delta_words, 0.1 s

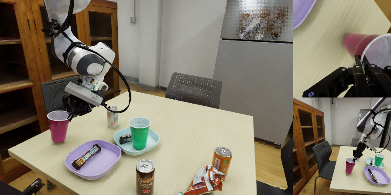R -320 361 668, -51 86 -6, -85 -51 -12, 7. Camera 481, 1 36 93, 100 -2 0

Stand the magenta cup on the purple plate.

R left 4 up 19 away 2 tipleft 2 close 1
